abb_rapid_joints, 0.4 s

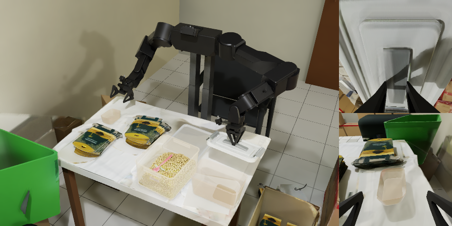R joints 47 38 -8 -116 -40 -14 -4, 240 -397 109, 95 -8 -32, -9 -100 0, 99. L joints 78 -68 -90 95 36 -59 -51, 406 401 192, 24 13 -96, -97 11 -23, 29. Camera 1718 748 1263, -73 -39 -56, -47 88 0
T_ROB_R: MoveAbsJ [47.2,37.9,-7.9,-115.8,-39.6,-14.3,-4.1], vmax, fine, tool0;
T_ROB_R: g_MoveTo 98.7;
T_ROB_L: MoveAbsJ [78.0,-67.9,-90.0,94.5,35.9,-58.5,-50.5], vmax, fine, tool0;
T_ROB_L: g_MoveTo 29.4;

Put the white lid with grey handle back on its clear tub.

T_ROB_R: g_MoveTo 100.0;
T_ROB_L: MoveAbsJ [82.3,-57.5,-89.1,77.0,35.8,-65.7,-47.8], vmax, fine, tool0;
T_ROB_L: g_MoveTo 19.4;
